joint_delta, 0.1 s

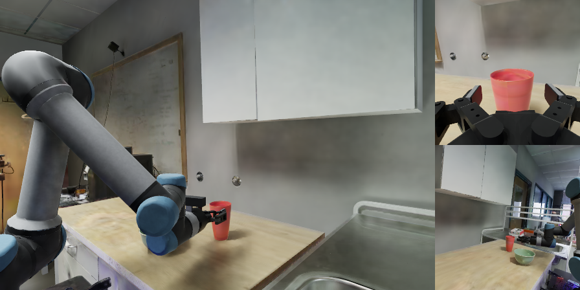R joints -227 -77 124 -44 27 -183, 580 -101 127, 96 28 -3, 28 -96 0, 85. Camera -48 -690 386, 75 66 -4, 66 -75 -2

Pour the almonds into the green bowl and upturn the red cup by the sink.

R515526487486510501501
